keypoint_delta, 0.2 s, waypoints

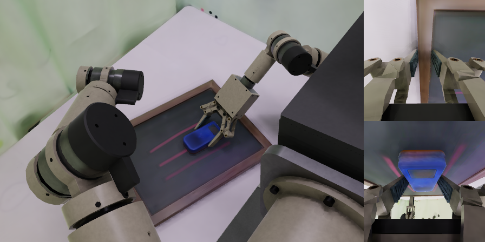R 65 833 525, -54 76 -36, 54 -2 -84, 55. L -185 835 453, 0 100 -1, 84 0 54, 25. Camera 861, 0 82 57, 100 0 0

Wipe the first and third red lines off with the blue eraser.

R492501498504500491502501502 L499500499480499487522499514
